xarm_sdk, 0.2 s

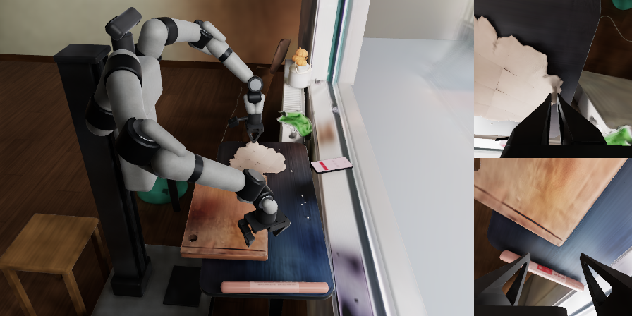R 405 -245 92, -8 9 -99, 83 56 -2, 88. L 341 372 39, 0 1 -100, -19 98 1, 10. Camera 418 -1044 914, -9 82 -56, 99 10 0
right.set_servo_cartesian([405.3, -245.4, 91.6, -179.1, -6.7, 124.2])
right.set_gripper_position(830)
left.set_servo_cartesian([340.8, 372.4, 38.9, 179.7, 0.1, -169.2])
left.set_gripper_position(90)

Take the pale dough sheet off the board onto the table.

right.set_gripper_position(833)
left.set_servo_cartesian([343.5, 410.5, 35.5, 179.7, 0.1, -166.4])
left.set_gripper_position(82)
